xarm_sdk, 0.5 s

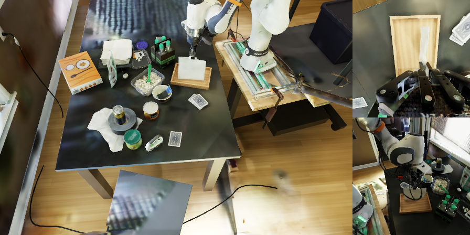R 366 -59 180, -1 -1 -100, 48 88 -1, 9. Camera 743 920 1121, -15 -53 -83, -96 27 0
arm.set_servo_cartesian([365.8, -59.5, 180.5, -179.3, -0.5, 151.5])
arm.set_gripper_position(83)

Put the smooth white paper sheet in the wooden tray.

arm.set_servo_cartesian([339.0, -114.9, 119.9, -180.2, -0.4, 152.8])
arm.set_gripper_position(0)
